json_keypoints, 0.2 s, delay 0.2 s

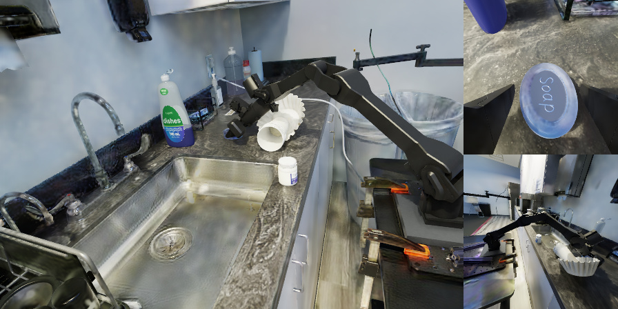R 581 -312 22, 78 -5 -62, -8 -100 -1, 72. Camera 206 542 401, 37 -81 -45, -93 -35 -13
{"arm": {"points": [487.3, -305.5, 96.1, 584.9, -265.8, 22.6, 578.0, -357.5, 21.4]}}

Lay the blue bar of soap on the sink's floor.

{"arm": {"points": [487.1, -304.8, 89.2, 584.7, -270.6, 15.8, 578.6, -352.2, 15.4]}}
